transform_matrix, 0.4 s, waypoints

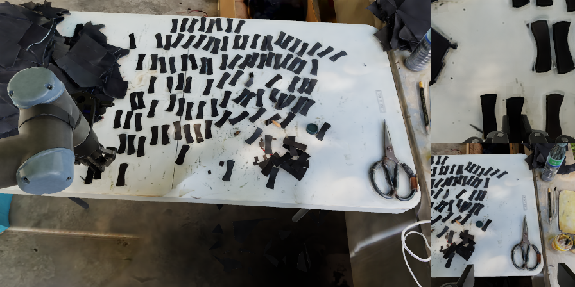R 380 -358 413, 49 0 -87, 0 -100 0, 88. L 415 304 35, -4 0 -100, 0 -100 0, 16. Camera 147 1 753, 43 3 -90, 6 -100 0
right matrix: 0.873 -0.001 0.488 0.380 -0.003 -1.000 0.002 -0.358 0.488 -0.003 -0.873 0.413; gripper: 0.088
left matrix: 0.999 -0.002 -0.037 0.415 -0.002 -1.000 0.000 0.304 -0.037 0.000 -0.999 0.035; gripper: 0.016

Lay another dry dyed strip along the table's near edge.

left matrix: 0.999 0.005 -0.037 0.411 0.005 -1.000 -0.001 0.306 -0.037 0.000 -0.999 0.034; gripper: 0.000
